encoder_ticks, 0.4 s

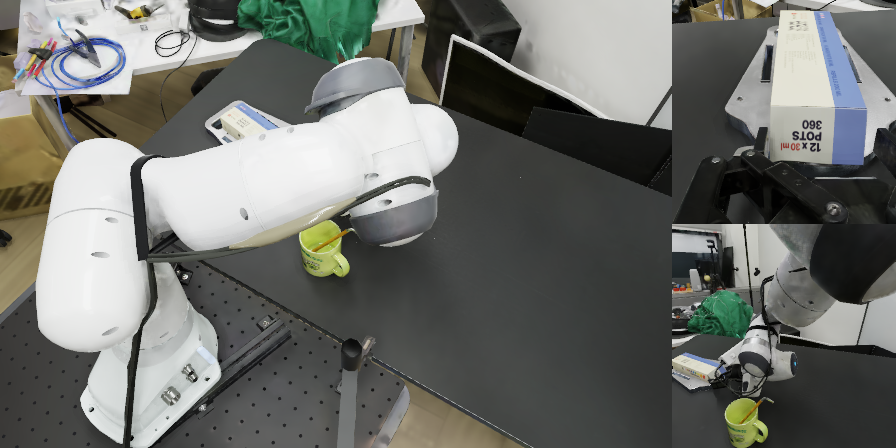R joints -51 73 39 -112 44 147 28, 524 125 37, 16 89 -42, 98 -18 0, 87. Camera -144 -395 1010, 48 29 -83, 51 -86 0
1473,2883,2496,775,2551,3718,2367,87

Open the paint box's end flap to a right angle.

1449,2882,2508,744,2578,3751,2342,87
